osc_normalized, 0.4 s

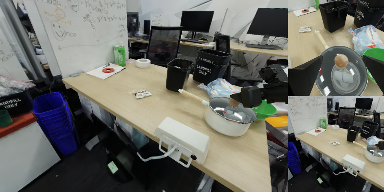R 437 -31 160, 83 -6 -55, -7 -100 0, 86. Camera 223 467 395, 77 -34 -54, -39 -92 2

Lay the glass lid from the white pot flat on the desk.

[0.057, -0.001, -0.129, 0.000, 0.000, 0.000, -0.66]
